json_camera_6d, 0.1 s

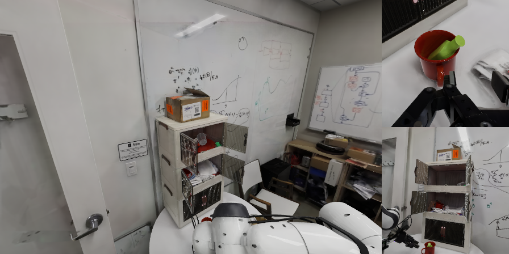R 144 706 997, 20 27 94, 97 6 -23, 49. Camera 1105, -2 -95 -31
{"arm": {"position": [0.144, 0.706, 0.997], "rotation": [0.119, -0.961, 0.249, 0.972, 0.061, -0.229], "gripper": 0.049}}

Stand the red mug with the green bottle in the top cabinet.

{"arm": {"position": [0.128, 0.717, 1.001], "rotation": [0.080, -0.958, 0.277, 0.986, 0.035, -0.164], "gripper": 0.050}}
